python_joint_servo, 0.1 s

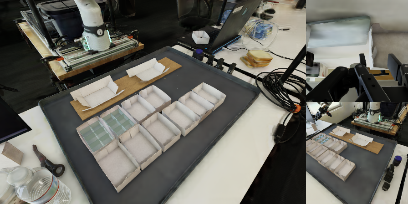R joints -72 40 10 -104 102 150 -137, 382 -631 71, 73 -31 -61, 38 92 -1, 38. Camera 919 -362 469, -52 47 -72, 66 75 1
arm.servo_j([-1.265, 0.705, 0.166, -1.809, 1.779, 2.618, -2.387])
arm.gripper.move(0.038)

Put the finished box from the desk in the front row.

arm.servo_j([-1.273, 0.731, 0.165, -1.790, 1.775, 2.592, -2.396])
